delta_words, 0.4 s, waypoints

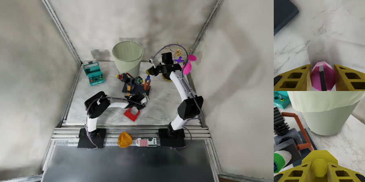R 118 674 591, -55 66 51, 67 -1 74, 17. L 74 928 414, 49 82 31, 53 0 -85, 27. Camera 952, 2 86 51, 100 -2 0

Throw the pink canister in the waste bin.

R down 6 tipaway 0 close 17 L left 19 up 41 near 13 tipnear 1 tipleft 1 close 27
